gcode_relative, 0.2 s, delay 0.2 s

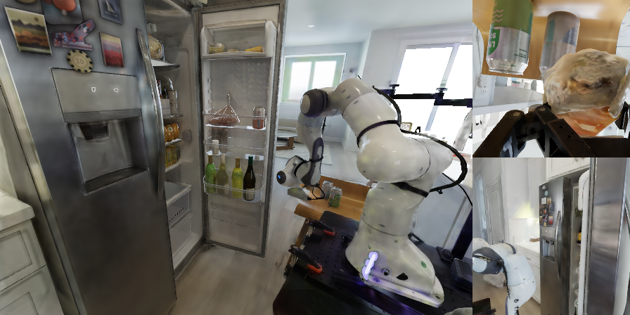R 318 -566 738, -30 -89 -35, 95 -29 -10, 60. Camera 80 633 1254, 55 -78 -30, -81 -58 2

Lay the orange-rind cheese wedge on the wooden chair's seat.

G91 G1 X-0.5 Y-1.1 Z-18.8 A0.0 B0.0 C0.0 S59.1
